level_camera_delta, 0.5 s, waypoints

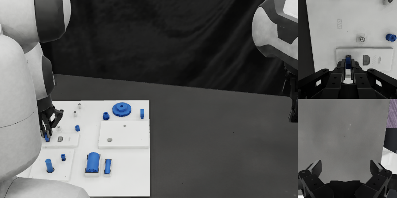R 314 593 647, 2 100 2, -11 2 -99, 85. L -308 859 818, 2 100 -3, 100 -2 1, 9. Camera 908, 0 67 75, 100 0 0

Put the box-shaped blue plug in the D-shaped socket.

L500508502500500501491
